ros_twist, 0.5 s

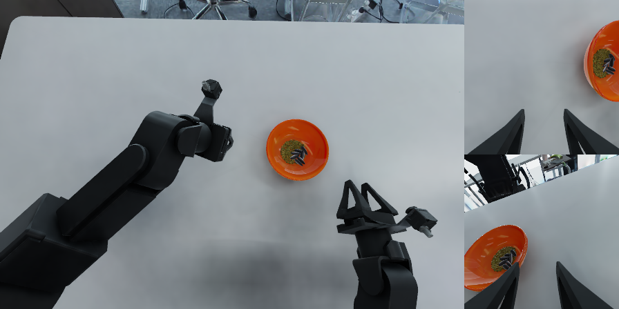R 378 -239 98, 94 -1 -34, -12 -95 -29, 40. L 481 49 89, 20 -42 -89, -39 -86 32, 44. Camera 349 22 552, 21 1 -98, 1 -100 0

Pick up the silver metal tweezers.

right_twist: {linear: {x: 0.000, y: 0.000, z: 0.000}, angular: {x: 0.00, y: 0.00, z: 0.00}}
right_gripper: {position: 0.040}
left_twist: {linear: {x: -0.105, y: 0.238, z: -0.008}, angular: {x: 0.19, y: -0.45, z: 0.30}}
left_gripper: {position: 0.045}
